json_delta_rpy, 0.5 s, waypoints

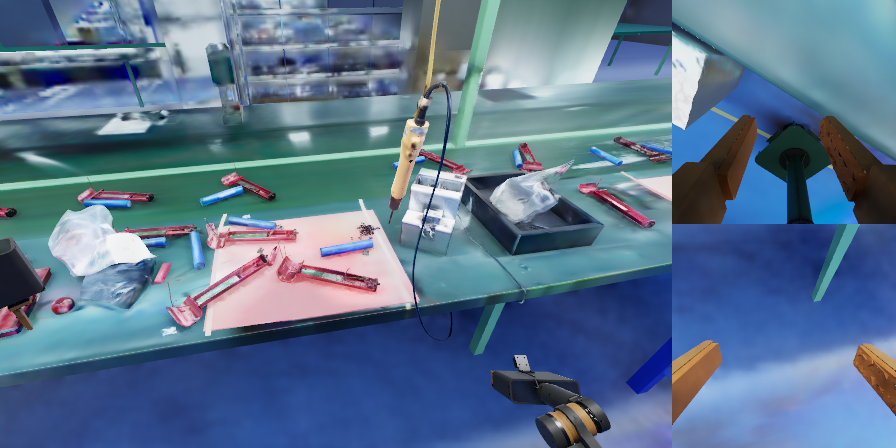R 571 -438 -232, 66 -3 -75, -4 -100 1, 72. L 472 542 105, 0 1 -100, 68 -74 -1, 35. Base. Head 0 36. Camera 141 2 556, 81 0 -59, -1 -100 -1

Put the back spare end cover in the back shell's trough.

{"right": {"position": {"x": -0.3, "y": -0.3, "z": 0.2}}, "left": {"position": {"x": 0.1, "y": 0.0, "z": 0.0}, "rotation": {"roll": -0.2, "pitch": -0.1, "yaw": -0.3}, "grip": 0.46}, "base": {"forward": 19.3, "left": -14.7, "turn_left": -2.1}}
